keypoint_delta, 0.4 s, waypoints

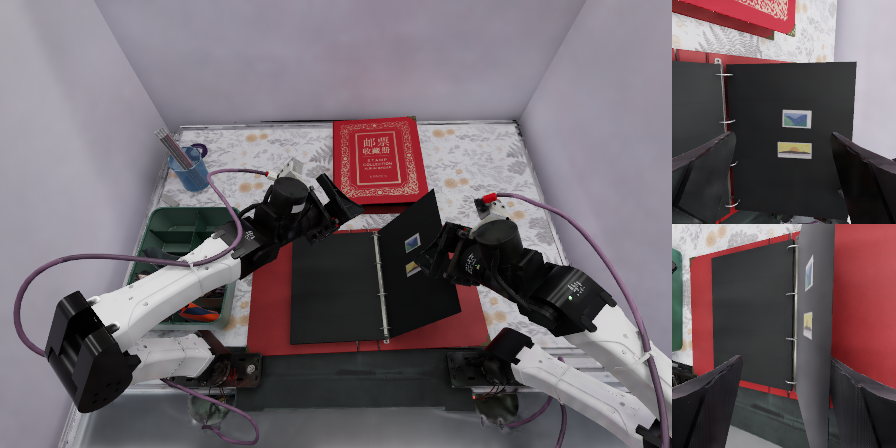R 179 640 299, -37 62 69, 87 48 4, 65. L 4 631 397, 57 49 66, 63 -78 3, 79. Camera 852, -2 86 52, 100 2 0

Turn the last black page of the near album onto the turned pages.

R479491496500486505475489503 L499500502503498499496504500
